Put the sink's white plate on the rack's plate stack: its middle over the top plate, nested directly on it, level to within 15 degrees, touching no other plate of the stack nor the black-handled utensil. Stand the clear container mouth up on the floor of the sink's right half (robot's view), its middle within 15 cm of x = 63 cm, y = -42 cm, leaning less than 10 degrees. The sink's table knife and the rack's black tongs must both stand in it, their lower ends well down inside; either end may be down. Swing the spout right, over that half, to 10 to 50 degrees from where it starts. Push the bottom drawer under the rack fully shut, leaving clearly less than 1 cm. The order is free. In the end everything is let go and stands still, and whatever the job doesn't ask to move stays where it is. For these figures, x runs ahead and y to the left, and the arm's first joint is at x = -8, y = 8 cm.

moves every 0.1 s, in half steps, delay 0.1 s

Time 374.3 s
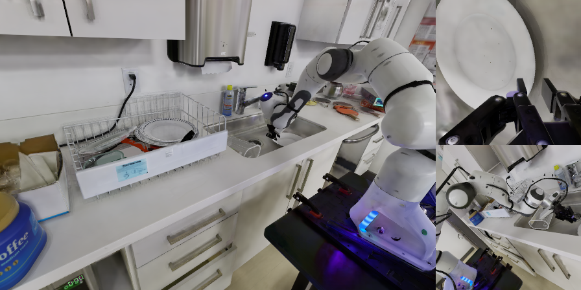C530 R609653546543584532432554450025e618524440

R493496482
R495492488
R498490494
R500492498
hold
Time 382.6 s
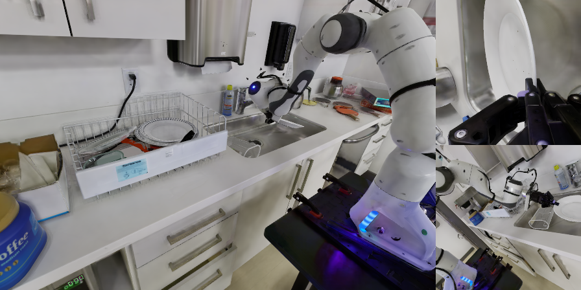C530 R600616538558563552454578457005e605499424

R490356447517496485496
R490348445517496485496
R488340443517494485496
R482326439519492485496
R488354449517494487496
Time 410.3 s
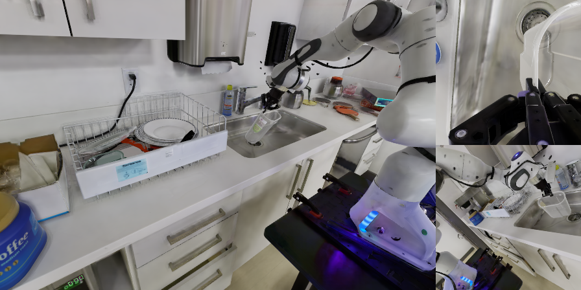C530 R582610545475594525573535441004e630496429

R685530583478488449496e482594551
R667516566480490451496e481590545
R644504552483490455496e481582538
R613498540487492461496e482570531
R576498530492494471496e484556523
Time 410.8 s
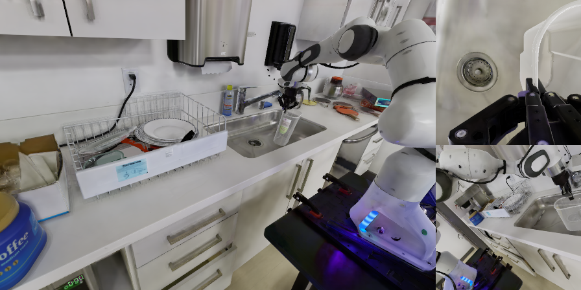C530 R616612555500600510582506443004e629508436

R544502523496496478496e487544517
R523506518499496484496
R517508513499498488496
R515508511499498490496
R517506509499500490496
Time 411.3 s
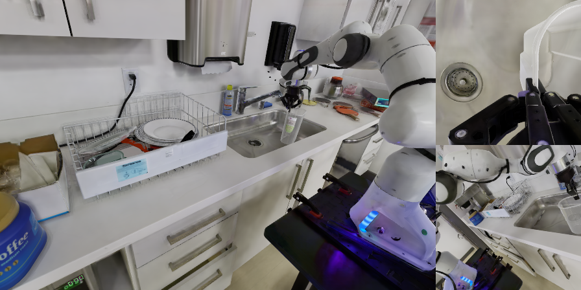C530 R621612557507600507584498445004e628512438

R517506509499500490496
R513504507501500492496
R508504505
R504502502
R500500502
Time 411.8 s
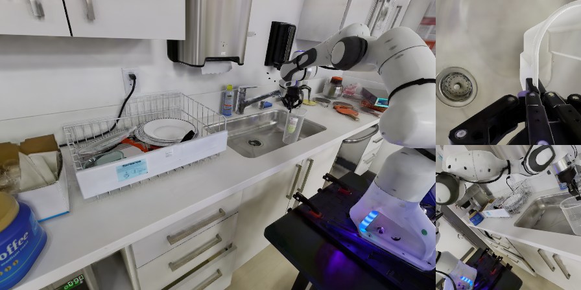C530 R623613558511599507584495446004e627514439

hold
hold
hold
hold
hold
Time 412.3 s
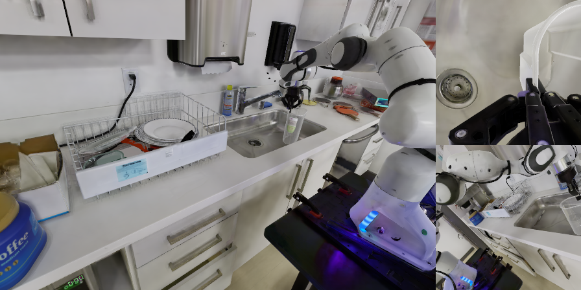C530 R623612558511599507584494445004e627515439

R502520498500500502496
R502536498
R502548498500500504496
R502540500
R500536502502500506496
R500528504502500506496
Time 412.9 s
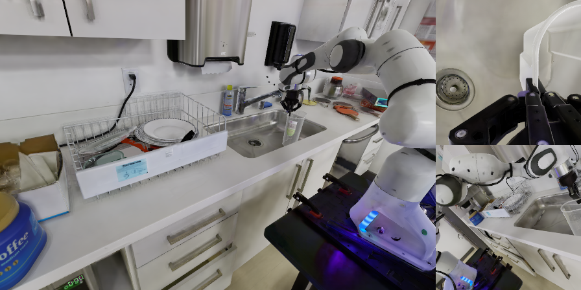C530 R623618557511599506584494445004e627517439

R498524504502500506496
R498522504502500506496
R496520506504500506496
R496520506504500506496
R496520506504500506496
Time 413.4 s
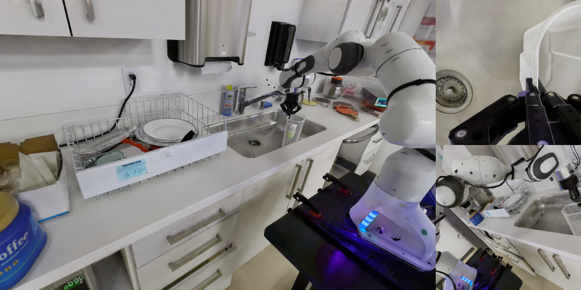C530 R624622557511599506584494445004e627518440

R496520504502500506496
R496516504502500506496
R496510504502500506496
R496506506504500506496
R497502508504500506496
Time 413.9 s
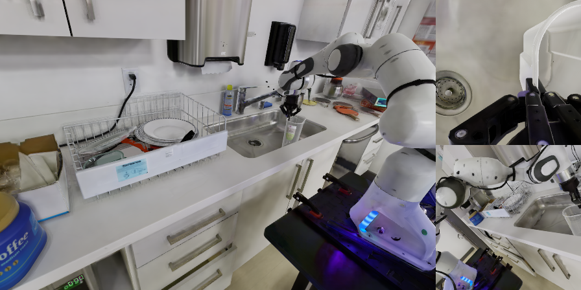C530 R624625557511599506584494446004e627520440

R496502506502500506496
R496502504502500506496
R496504504502500506496
R496504502
R494504498
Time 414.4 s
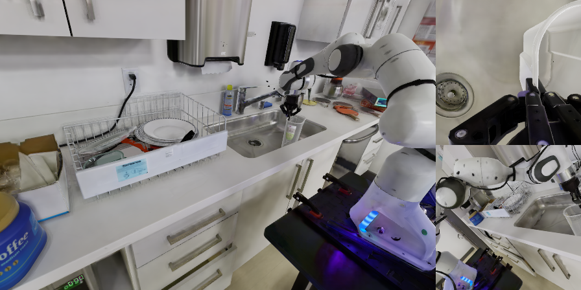C530 R624625558510599507583495445004e628520440

R496502496
R496500496
R498498496
R500498496
R500498496
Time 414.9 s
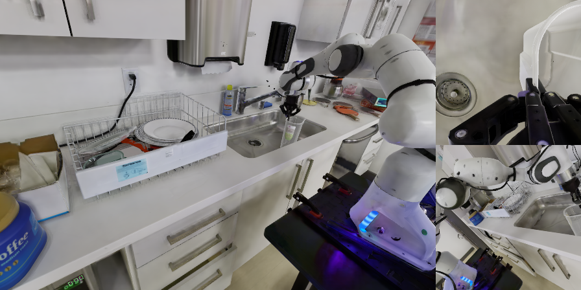C530 R623625558509599508583497445004e628520441

R500498496
R500498496500500500540
R500498496500500500540
R502498496500500500540
R502498496498500500533
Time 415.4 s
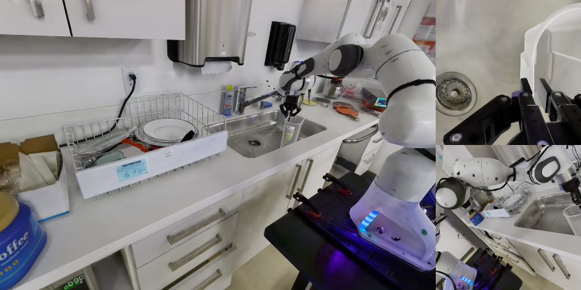C530 R623625558508599508584497445020e628520441

R502498496498500500524
R502498496498500500514
R502498496498500500505
R502498496
hold
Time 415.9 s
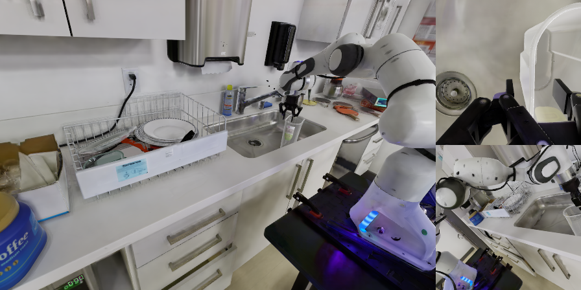C530 R623625558508599508584497446049e628520441

hold
hold
hold
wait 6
R498464498
R497428492
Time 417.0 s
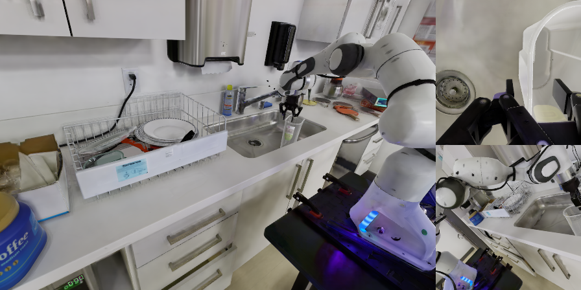C530 R623625557508599507584497446049e629518440

R495394488
R495376480
R494372476
R494376472
R496420476
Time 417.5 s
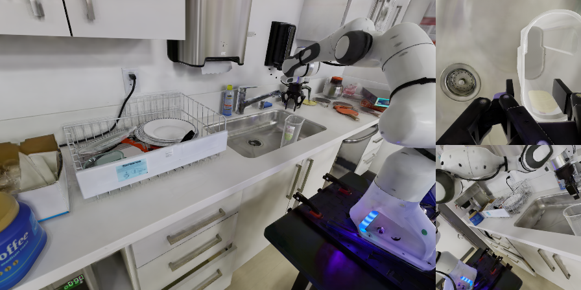C530 R622602556508599507584497446049e629509436

R499460482
R501494488
R502512494
R502516498
R500508504
